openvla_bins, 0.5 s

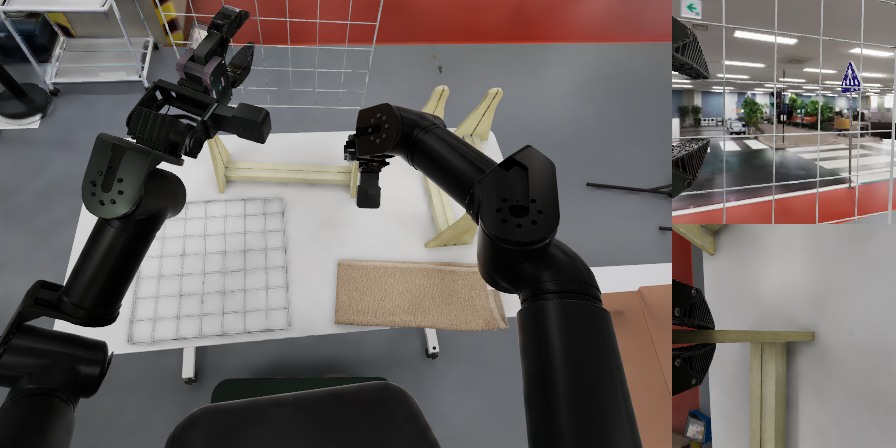R 55 -171 921, -7 -7 100, -100 -2 -7, 12. L -151 -334 621, 35 -82 45, -7 46 89, 53. Camera 866, 7 -44 -89

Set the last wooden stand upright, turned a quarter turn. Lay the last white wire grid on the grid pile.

136 139 107 123 144 163 0 93 159 94 106 124 120 80
